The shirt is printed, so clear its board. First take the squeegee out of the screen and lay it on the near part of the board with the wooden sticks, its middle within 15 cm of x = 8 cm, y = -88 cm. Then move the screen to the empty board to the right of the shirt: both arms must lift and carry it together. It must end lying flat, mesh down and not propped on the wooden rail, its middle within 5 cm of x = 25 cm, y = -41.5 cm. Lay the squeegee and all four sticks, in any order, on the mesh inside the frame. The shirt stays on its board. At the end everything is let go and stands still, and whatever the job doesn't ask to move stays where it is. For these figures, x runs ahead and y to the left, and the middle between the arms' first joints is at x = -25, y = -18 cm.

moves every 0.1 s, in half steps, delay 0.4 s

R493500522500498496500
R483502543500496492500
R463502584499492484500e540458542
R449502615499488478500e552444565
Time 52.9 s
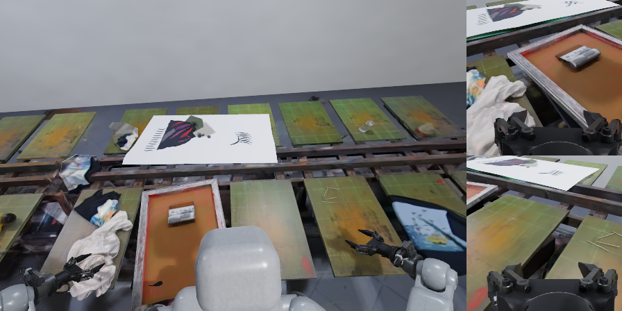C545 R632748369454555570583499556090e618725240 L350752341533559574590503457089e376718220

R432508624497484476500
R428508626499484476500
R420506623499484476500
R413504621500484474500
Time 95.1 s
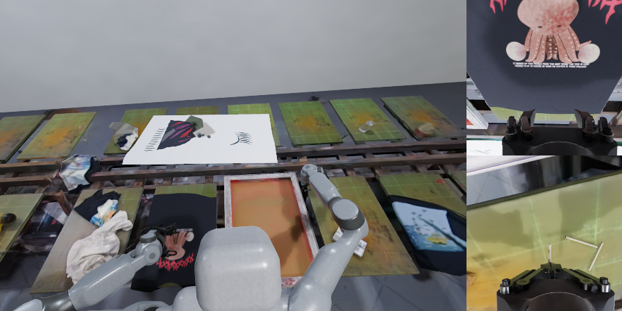C545 R636782443553585509509484598002e604685349 L413758388499573569400501497063e354694272

R368500470498448502500
R367500472500448502500
R367500474502446502500
R369504472500446500500
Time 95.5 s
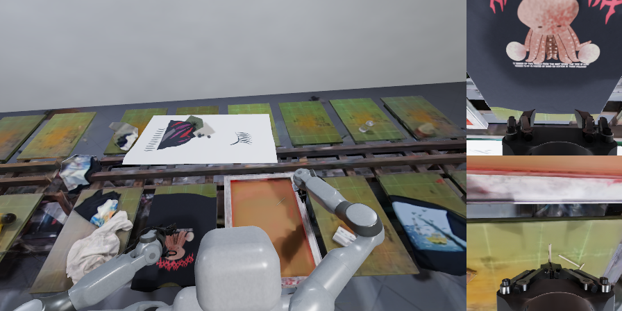C545 R616775441547584525479483596002e611678340 L413758388499573569400501497063e354694272

R381528473500450500500
R391550475500452500500
R423574475498466500500
R449584481496478500500
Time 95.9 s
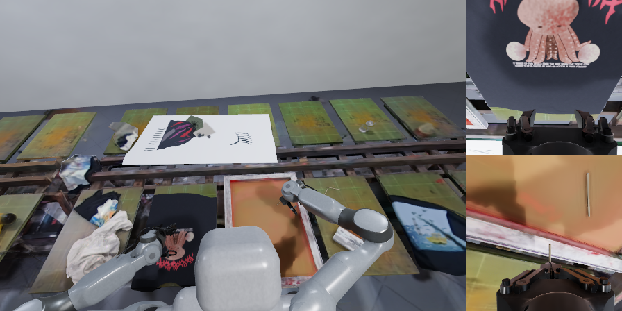C545 R589776435535585540445483582002e614676336 L413758388499573569400501497063e354694272

R475566488498486500500
R487544491498492500500
R496522496
R498510500
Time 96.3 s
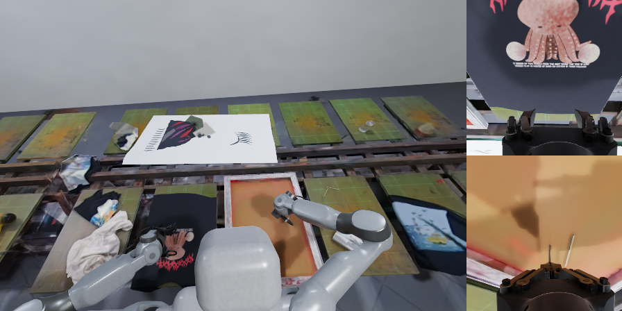C545 R569785432521584549424482563002e614677337 L413758388499573569400501497063e354694272

hold
hold
hold
hold
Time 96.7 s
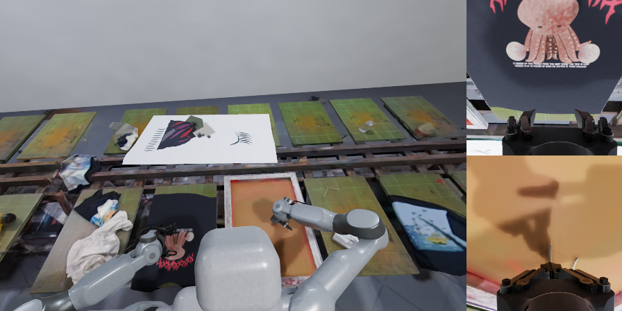C545 R566792430519585549421483559002e613680339 L413758388499573569400501497063e354694272

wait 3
R500496500500500500514
R500494500500500500514
R508474502500500500510
R516456507
R549430523500498498500
R578414533498498496500
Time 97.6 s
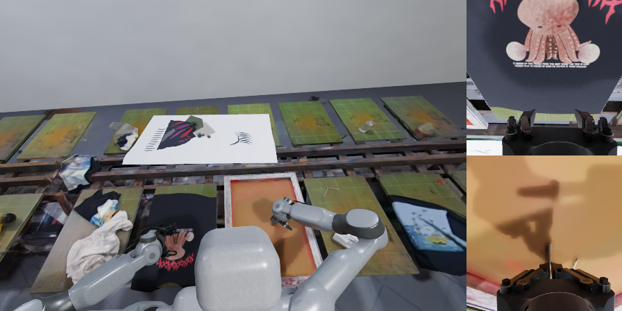C545 R566793430519585549421483559009e613680339 L413758388499573569400501497063e354694272

R613432549498502494500
R627460556498502492500
R635486552496500492505
R635494550496500494505
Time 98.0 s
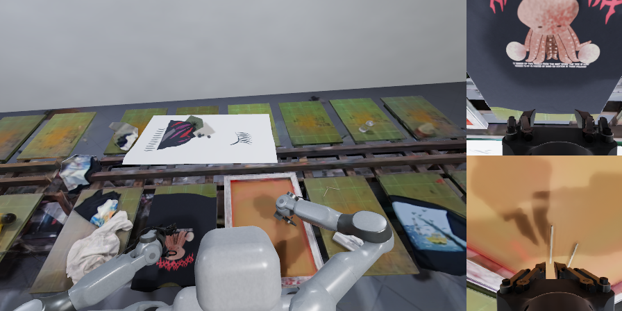C545 R572784432519586548419486557015e616677335 L413758388499573569400501497063e354694272

R637498550496502492505
R637500550496502492500
R631512548494500492500e491516521
R631520546494500492500
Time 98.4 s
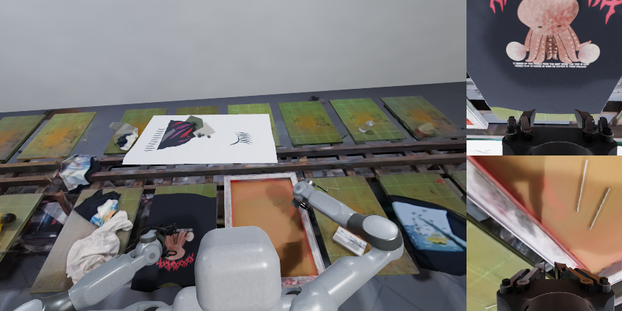C545 R595777443522586546417491556018e619677329 L413758388499573569400501497063e354694272

R602544534496500494500
R577558525496500494500
R543556511496500496500
R528540504
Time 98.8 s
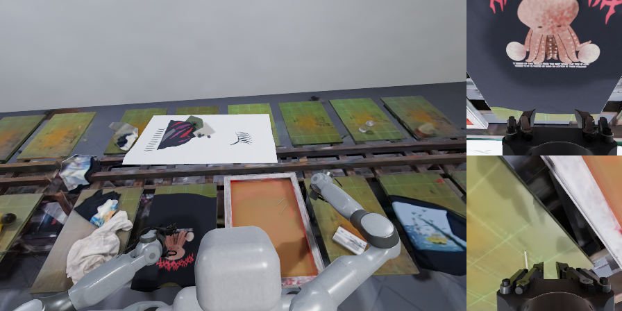C545 R620778453526586544417497555021e618679332 L413758388499573569400501497063e354694272

R510520501
R506508498
hold
hold
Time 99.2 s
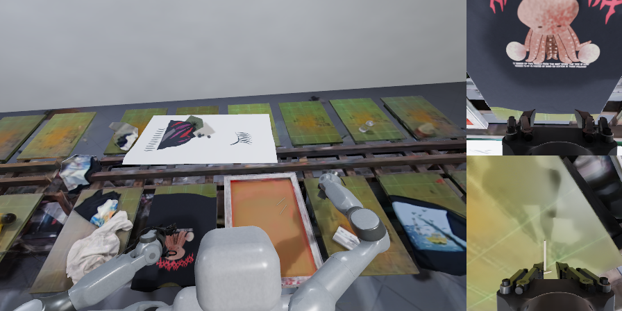C545 R633787458528586543417499555021e614683338 L413758388499573569400501497063e354694272

R510516507498500498500
R519532515
R513532509
R504524500
R498516500
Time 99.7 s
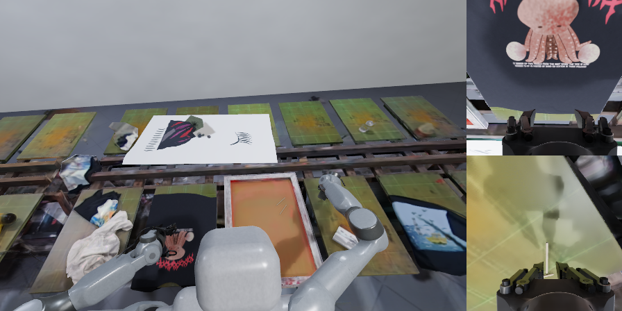C545 R635789458528586543417500555021e614684339 L413758388499573569400501497063e354694272

R498514500
R500508502
R500506502
R500508498498502500487
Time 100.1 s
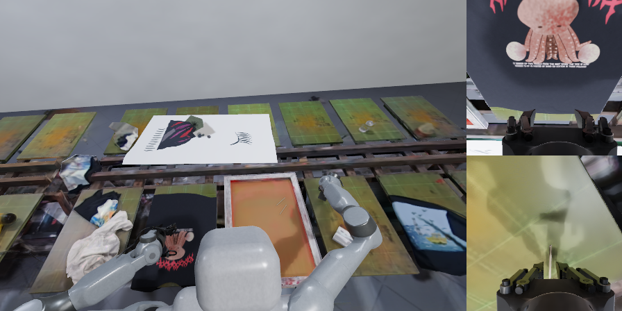C545 R637794460529586542417501555021e611687342 L413758388499573569400501497063e354694272

R498510496498502500487
R496510496498500500483
R494508498500498502490
R494504498
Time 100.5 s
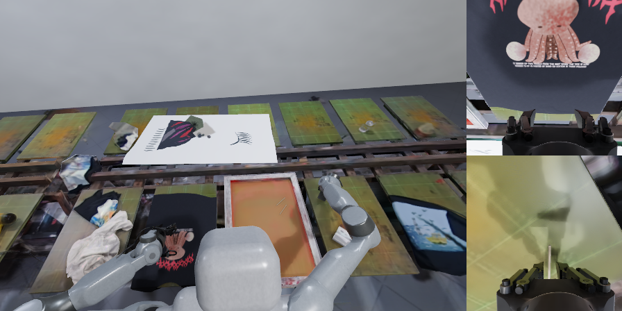C545 R637795461529586543417501556019e611687343 L413758388499573569400501497063e354694272

R496502496
R496458494
R496416494
R502428504
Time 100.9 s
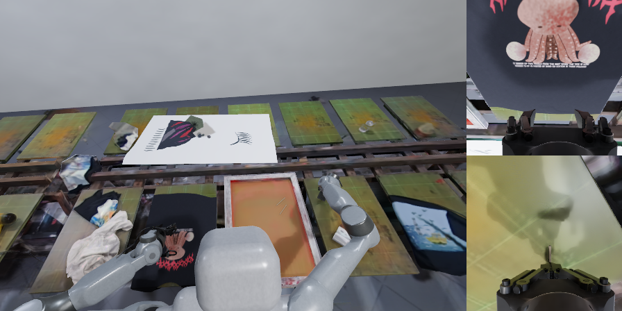C545 R637795461530585543417501556002e611687343 L413758388499573569400501497063e354694272

R502468506
hold
hold
hold
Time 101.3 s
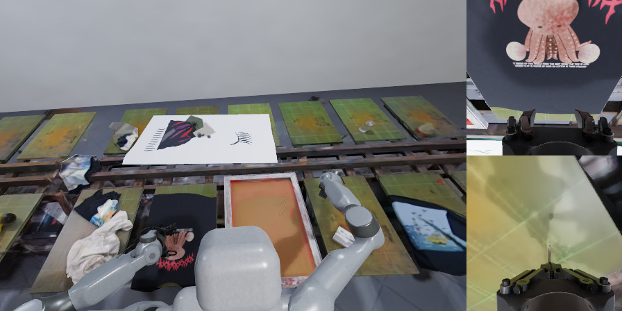C545 R637787460529586542417501556002e612684341 L413758388499573569400501497063e354694272

R486482497498502500508
R474464496
R428452502502506500500
R390452499502510500500
R358470501502508502500
R352486503502508502500
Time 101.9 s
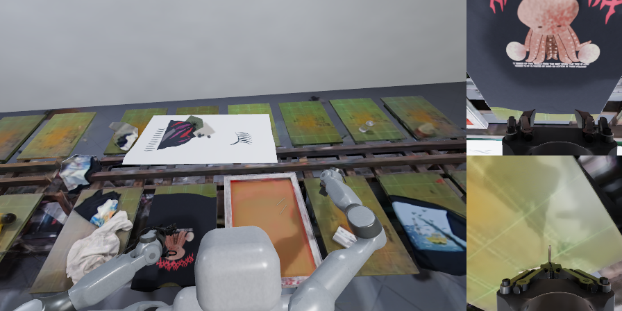C545 R636783460530586541418502557002e612682340 L413758388499573569400501497063e354694272

R352498497500508500500
R352500495498508500500
R350504495498508500500
R352504497500508500500
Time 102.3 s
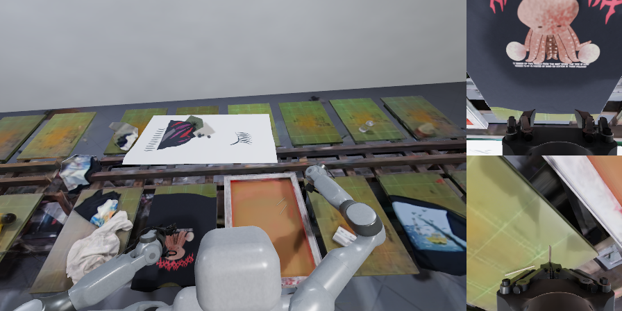C545 R617776459534586539423501564002e609677342 L413758388499573569400501497063e354694272

R360530496500508500500
R368554494498508500500
R404576492498506500500
R436582496
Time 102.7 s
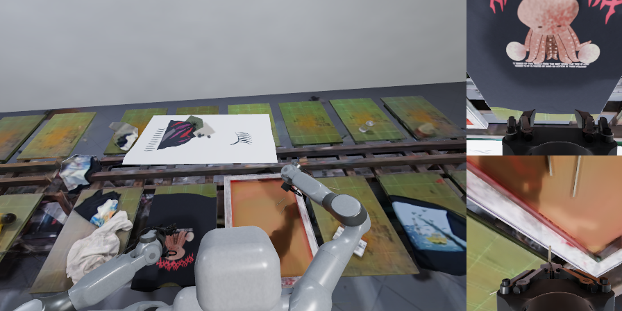C545 R590776458537586536430501571002e599676350 L413758388499573569400501497063e354694272

R470566496498502500500
R482546495
R492520502
R496508500
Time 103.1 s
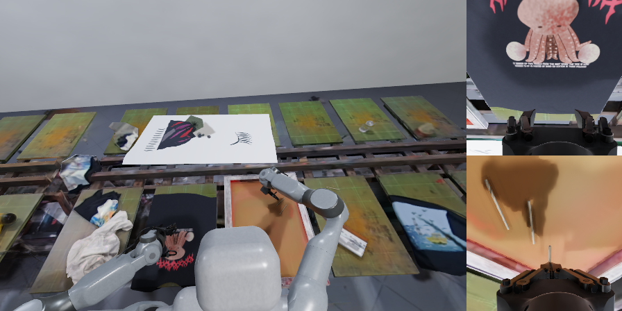C545 R569785457539586534434500575002e587679360 L413758388499573569400501497063e354694272

hold
hold
hold
R498500500500500500514
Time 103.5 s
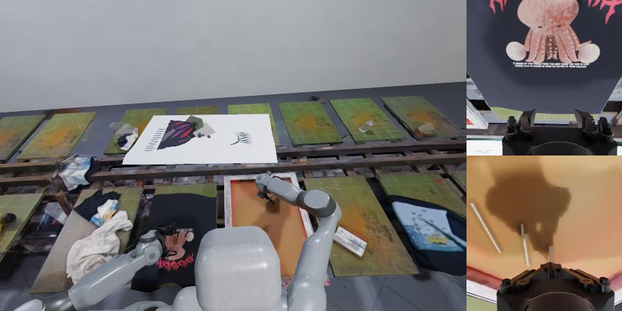C545 R566793456539586533434501575002e583684362 L413758388499573569400501497063e354694272

R498498500500500500513
R506478502502504500510
R516460503504508502500
R548432509510516507500
R577414511514524507500
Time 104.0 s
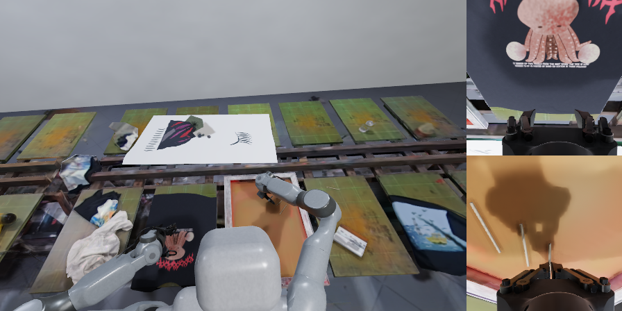C545 R566793457539586533434501575009e583683362 L413758388499573569400501497063e354694272

R609432515519534511500
R621458515521538513500
R636486510521540513500
R637494514521540513500
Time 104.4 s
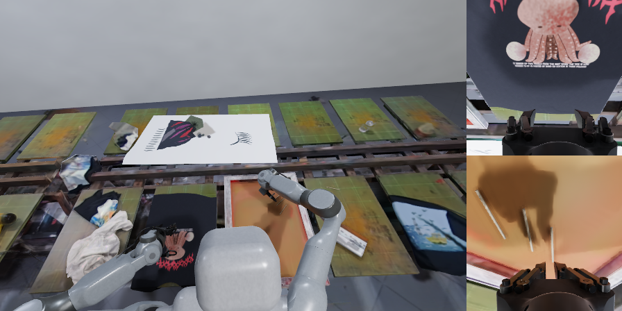C545 R572784457540585533440497580015e587681360 L413758388499573569400501497063e354694272

R638502510519540513505
R640504510519540511505
R638504510519540511506
R636504510519538513500
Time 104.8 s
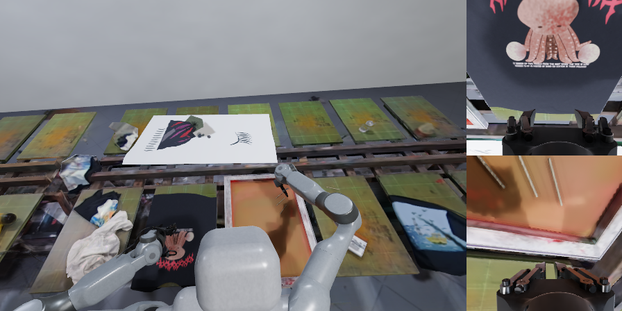C545 R595776461541584536463479591015e598680353 L413758388499573569400501497063e354694272

R634512510519540513500
R636520508519542513500
R606542504515532509500
R582556501512522505500
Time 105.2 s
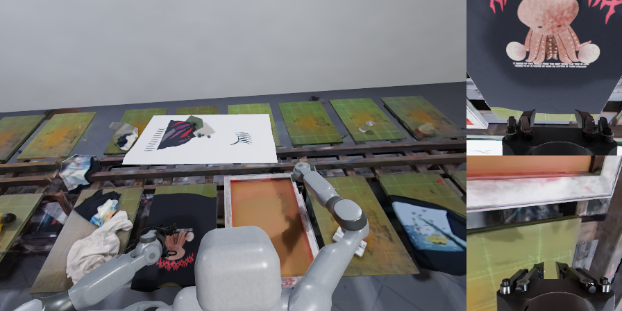C545 R622776464544582537491464593021e604685349 L413758388499573569400501497063e354694272

R546552497504514504500
R524538497502508502500
R506516504
R500508500
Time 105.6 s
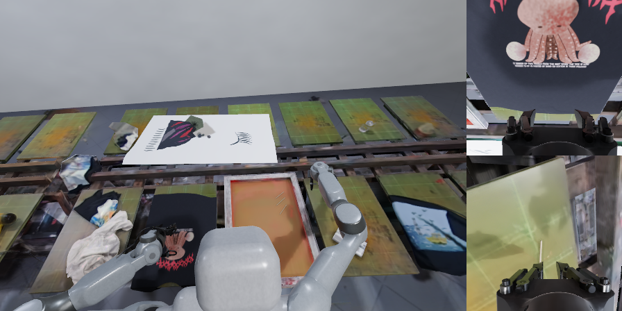C545 R646780467546581537517452586022e605693349 L413758388499573569400501497063e354694272

hold
hold
hold
R511514509
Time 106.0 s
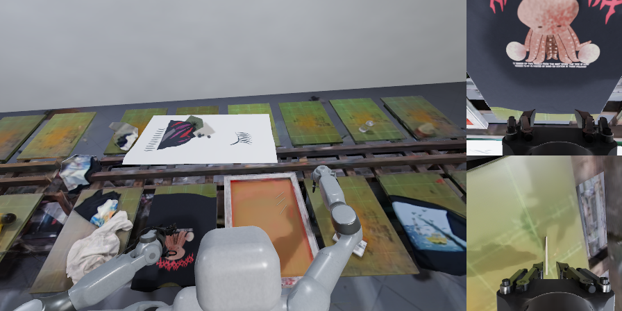C545 R650786466547581536522450584022e604698351 L413758388499573569400501497063e354694272

R523526519
R519526511
R506520504
R498516502
R498514500
R498514500
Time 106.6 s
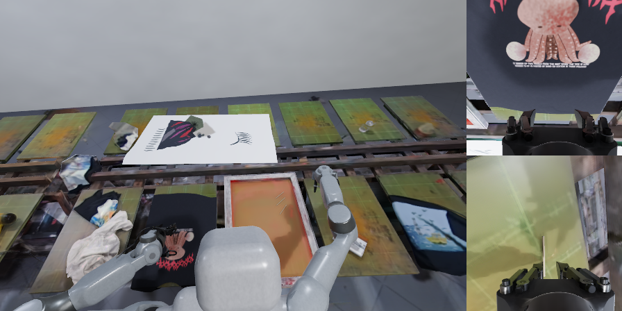C545 R653789468547581536522450584022e601700353 L413758388499573569400501497063e354694272

R500512500
R500508500
R498506500
R498506498
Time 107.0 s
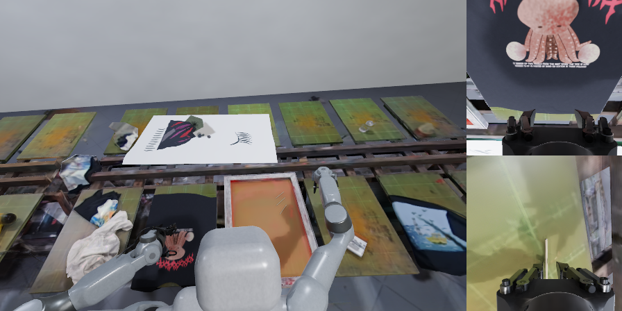C545 R654792469547581536522450584022e599703354 L413758388499573569400501497063e354694272

R498506498
R498506498
R498506498
R498506498
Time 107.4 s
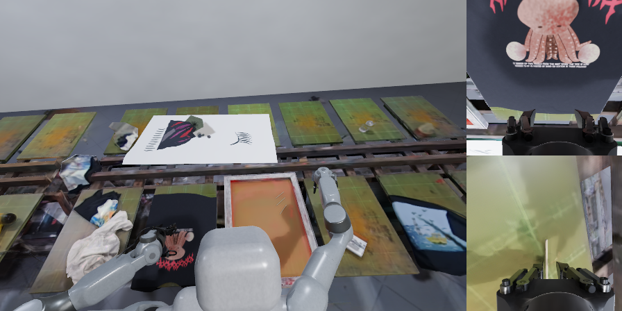C545 R654792469547581536522450584022e599704354 L413758388499573569400501497063e354694272

R498506498
R498506498498498502496
R498506500498498502495
R500508500498498500491
R500510502500500500493
R500510502500500500492
R500510502498500500495
R498512502498500500490
R498510500500500500493
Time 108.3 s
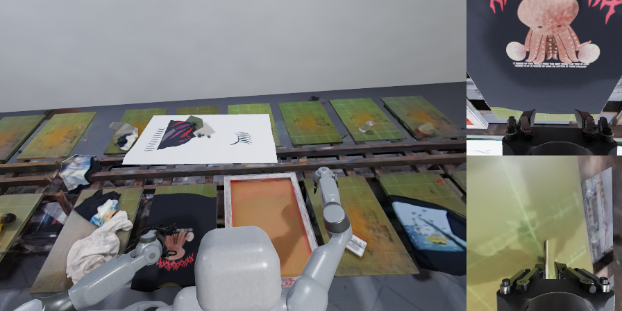C545 R654793469546581536521450584014e598704355 L413758388499573569400501497063e354694272

R496504500
R496502498
R496460496
R496416498
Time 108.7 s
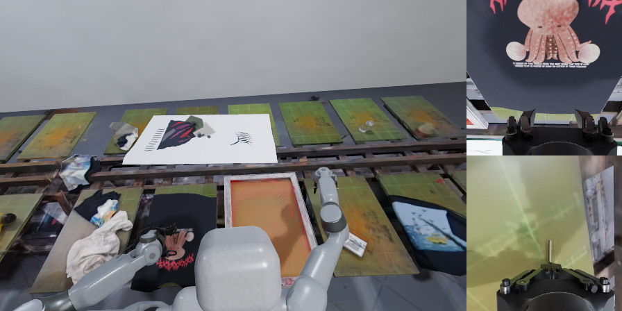C545 R655794470547581536521450584002e596705356 L413758388499573569400501497063e354694272

R506424504
R510462505
R506494498
R504496500
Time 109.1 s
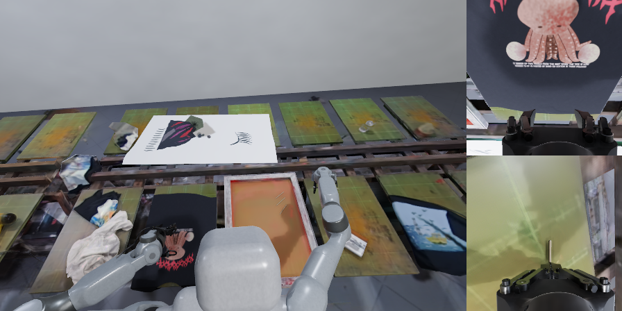C545 R653791469546582535521452585002e598704355 L413758388499573569400501497063e354694272

R504496500
R504496500
R502496500
R502496500
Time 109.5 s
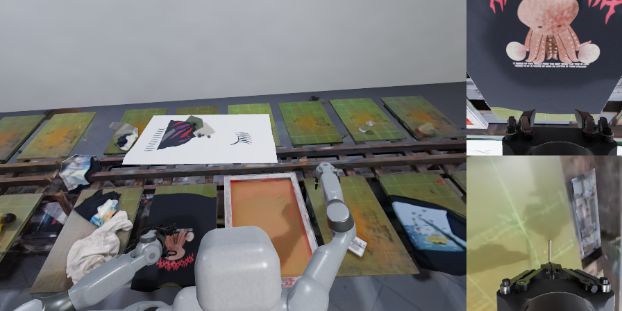C545 R653784470546581536521451584002e600699354 L413758388499573569400501497063e354694272

hold
hold
hold
R488482499500496500508
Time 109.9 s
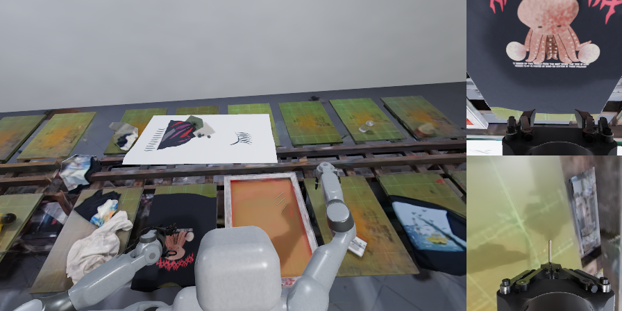C545 R654784470546581536521451584002e600699353 L413758388499573569400501497063e354694272

R474464500500492500500
R432452502500482502500
R398452500500474502500
R370470498502468502500
R364488496502466500500
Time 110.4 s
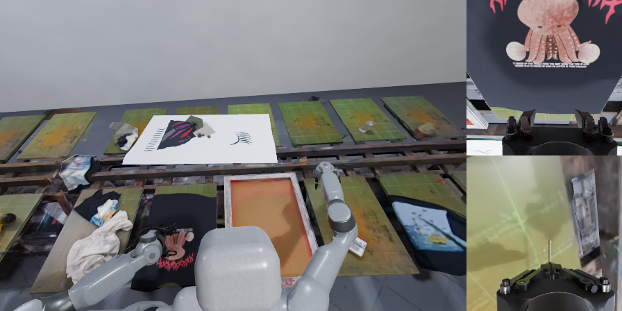C545 R652782470546581536519451585002e602697352 L413758388499573569400501497063e354694272

R362500494500466500500
R362500496500466502500
R362498496500466502500
R362498496500466500500
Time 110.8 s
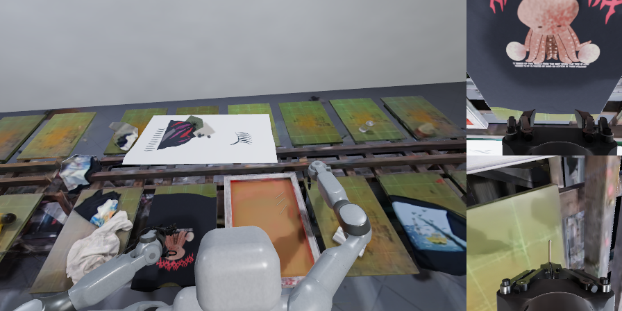C545 R631775470538581544504451587002e608689346 L413758388499573569400501497063e354694272

R360500496500466500500
R356502497500464500500
R362524498500464500500
R370548496500466502500
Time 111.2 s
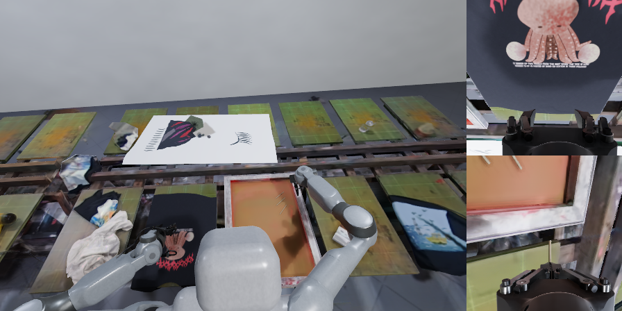C545 R604775469527581552484451586002e610687344 L413758388499573569400501497063e354694272

R406574492498476500500
R438584492498484500500
R466568494498490500500
R484550495498494500500
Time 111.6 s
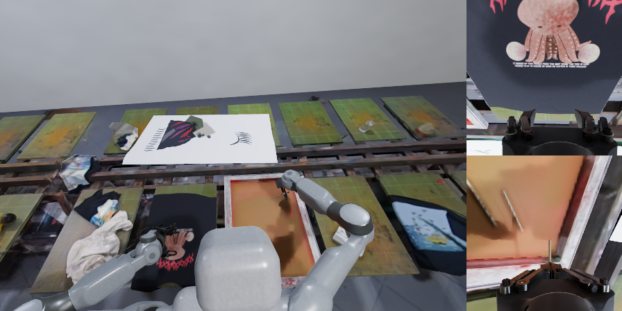C545 R577777469514581557464450579002e607686346 L413758388499573569400501497063e354694272

R494524500
R496510498
hold
hold
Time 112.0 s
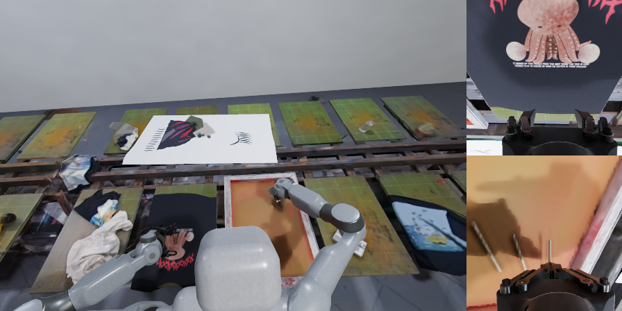C545 R566790468508581558456450575002e604691350 L413758388499573569400501497063e354694272

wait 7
R500496500500500500514
R500492500500500500514
R506472494500502502510
R511454487500502504500
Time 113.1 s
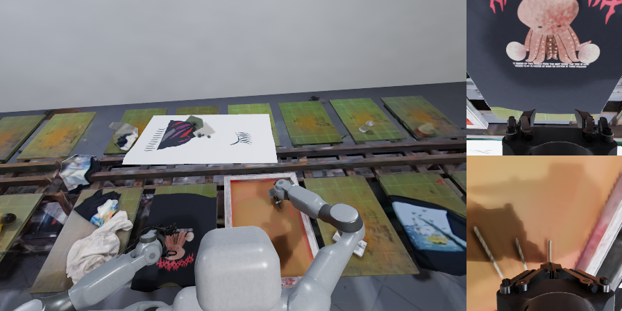C545 R565792468507581558456450575002e604692350 L413758388499573569400501497063e354694272

R528418472501506510500
R539392456503508514500
R560400434505514522500
R573428414504516526500
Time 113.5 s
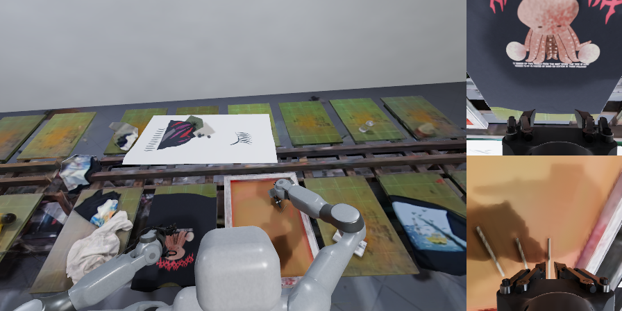C545 R565789466507582557456451575015e606691348 L413758388499573569400501497063e354694272

R588466397504520526500
R591484393507522524500
R589496387509524523500
R589498387511526521500
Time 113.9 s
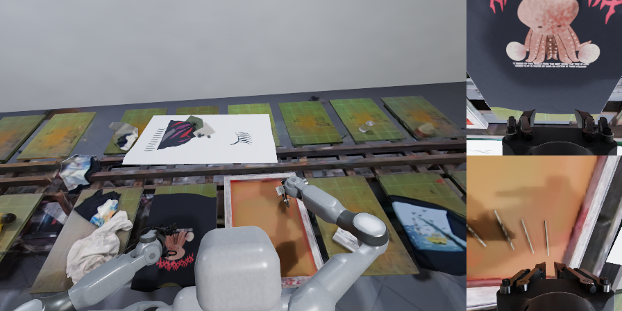C545 R573773456501581558465446577015e618687333 L413758388499573569400501497063e354694272

R587500385511526521500
R587498385511526521500
R587496385513528517500
R587496385517532513500
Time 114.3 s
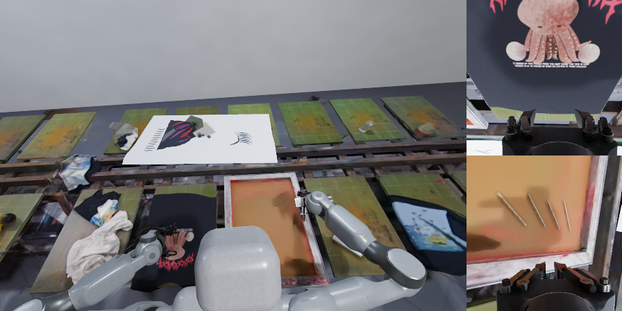C545 R589770435497578562485438577015e631695304 L413758388499573569400501497063e354694272

R585498383517532511500
R585504379515532511500e436538332
R583504385516532507517e423526345
R579506387516530503517
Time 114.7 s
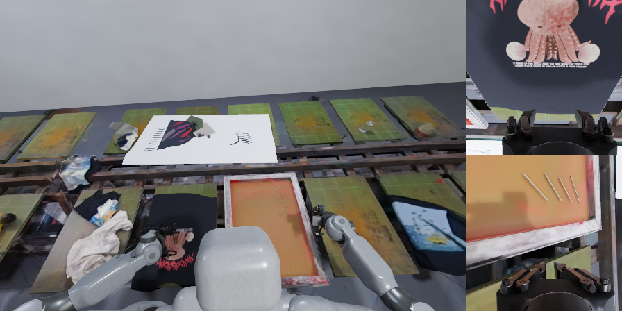C545 R606769413499572569505431572015e632708271 L413758388499573569400501497063e354694272

R573512392516530501529
R571524394516530501520
R558540407512524501513
R551552417510522501500
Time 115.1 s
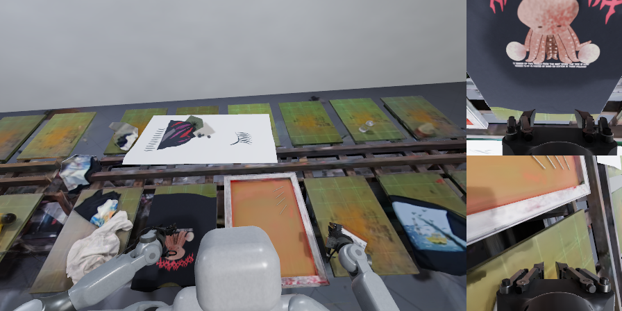C545 R622768392511563577522423560024e621715240 L413758388499573569400501497063e354694272

R535546444506516500500
R522538461502510502500
R511516485
R506506492
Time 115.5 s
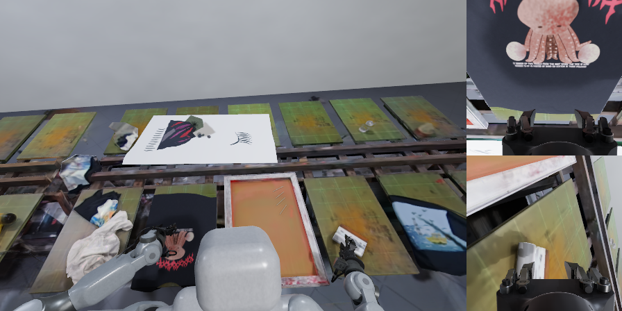C545 R634771374525553581529416546049e605718221 L413758388499573569400501497063e354694272

hold
hold
hold
R508518508
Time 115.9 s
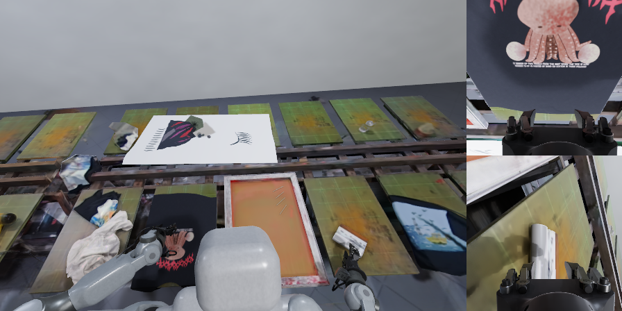C545 R638777367529552581532415543049e599720217 L413758388499573569400501497063e354694272

R513534515
R515546519
R515544523
R509536515
R502526508
R500514502
